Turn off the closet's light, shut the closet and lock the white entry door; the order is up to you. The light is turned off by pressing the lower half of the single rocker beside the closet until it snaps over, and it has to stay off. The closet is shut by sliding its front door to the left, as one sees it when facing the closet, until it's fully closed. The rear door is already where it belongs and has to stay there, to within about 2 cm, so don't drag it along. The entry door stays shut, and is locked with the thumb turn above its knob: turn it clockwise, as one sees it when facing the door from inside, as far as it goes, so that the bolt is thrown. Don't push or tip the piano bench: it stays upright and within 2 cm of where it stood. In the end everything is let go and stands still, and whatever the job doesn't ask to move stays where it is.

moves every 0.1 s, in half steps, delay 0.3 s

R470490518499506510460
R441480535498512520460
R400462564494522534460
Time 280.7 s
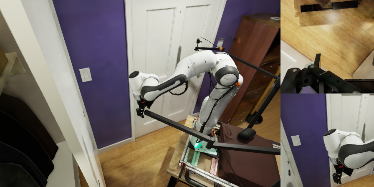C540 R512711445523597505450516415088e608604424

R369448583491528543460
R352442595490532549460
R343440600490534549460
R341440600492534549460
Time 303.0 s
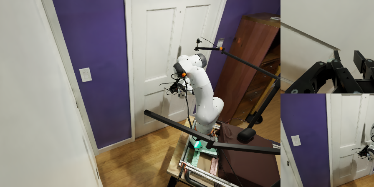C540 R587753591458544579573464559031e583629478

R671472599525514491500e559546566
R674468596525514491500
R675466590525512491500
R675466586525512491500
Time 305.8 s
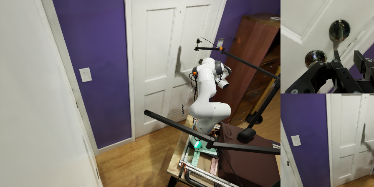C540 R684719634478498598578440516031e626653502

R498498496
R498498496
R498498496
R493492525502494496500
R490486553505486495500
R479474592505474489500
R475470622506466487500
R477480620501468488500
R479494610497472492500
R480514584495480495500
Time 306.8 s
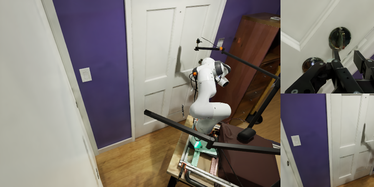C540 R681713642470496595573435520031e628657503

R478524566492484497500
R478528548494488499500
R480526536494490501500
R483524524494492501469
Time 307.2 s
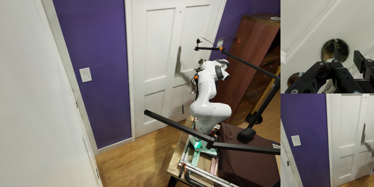C540 R679709654462498593568432526031e634668506

R486522514496492502469
R489520509496492502472
R493512509498494504481
R499504508498496504491
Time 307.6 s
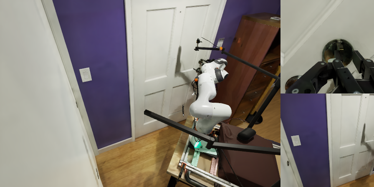C540 R677711658460500592567431529019e636673506

R501502508500498504493
R499502508500498504493
R501502508500498504493
R499502508
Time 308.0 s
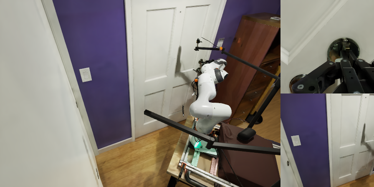C540 R676712658459501591566431530008e636674506

R499502508
R499502508
R499502508
R499502508488498529493
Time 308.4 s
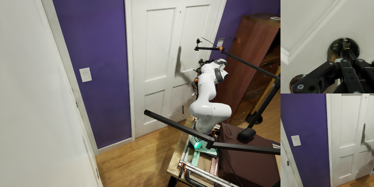C540 R676712658459501591566431530008e636674506

R499502508477498554493
R499502508461498586493
R499502508453498609493
R499502508445498624493e533508492
R499502508442500630493e531504492
R499502508442500628493
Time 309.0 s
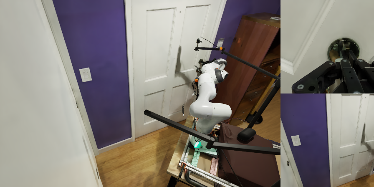C540 R677712658458501591585463539008e638674506

R497504508445502624493
R497504508451502609493
R495502505456502595493
R495502505470502569493
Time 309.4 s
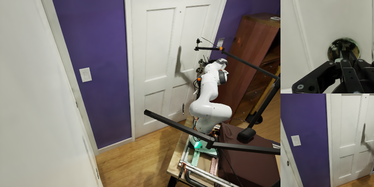C540 R677712658457500590586532541008e641675505

R495502505478502548493
R495502505486502529523
R496502503489502521523
R498502496494500515535
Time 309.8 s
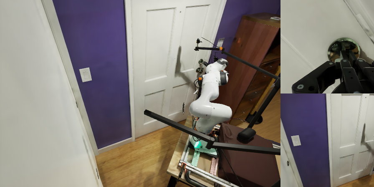C540 R677712658457500590567567532008e643675504

R498500486499496510526
R504504466503492510540
R508508449505488511531
R519524424508484513540
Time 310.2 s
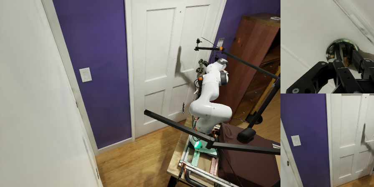C540 R679712658458500591563572529035e643675504

R528536405509482511536
R525538406509484509527
R518536416509488509518
R499520443505490507509
